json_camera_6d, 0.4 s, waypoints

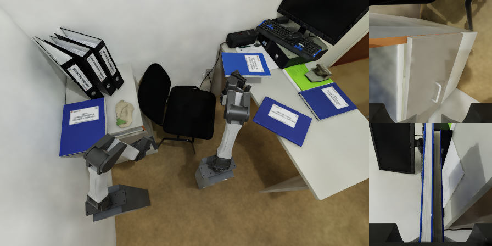R 327 -318 1013, 63 -66 42, 0 53 85, 29. L -336 158 1052, -28 -16 94, 38 89 27, 36. Camera 906, 0 -42 -91
{"right": {"position": [0.327, -0.318, 1.013], "rotation": [0.779, 0.530, -0.335, 0.000, 0.534, 0.845], "gripper": 0.029}, "left": {"position": [-0.336, 0.158, 1.052], "rotation": [0.881, -0.433, 0.190, 0.378, 0.886, 0.268], "gripper": 0.036}}

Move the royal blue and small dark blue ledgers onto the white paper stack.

{"right": {"position": [0.398, -0.323, 1.050], "rotation": [0.676, 0.664, -0.320, 0.036, 0.404, 0.914], "gripper": 0.000}, "left": {"position": [-0.336, 0.159, 1.052], "rotation": [0.882, -0.430, 0.191, 0.375, 0.888, 0.267], "gripper": 0.036}}
